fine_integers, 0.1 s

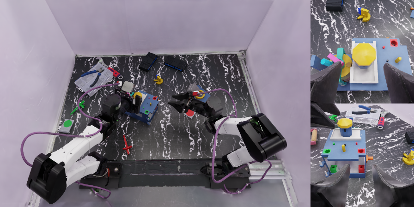R 294 -46 179, 47 88 5, 88 -47 0, 36. L 304 140 182, 85 -43 -30, -44 -90 0, 66. Camera -178 29 962, 50 1 -87, -1 -100 -1
29447,-4650,17948,-15101,-9073,-15905,3595,30382,13998,18176,22710,-5297,16692,6564

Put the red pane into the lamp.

29453,-4649,17962,-15099,-9071,-15909,3664,30733,13735,19505,22225,-5155,17179,6598
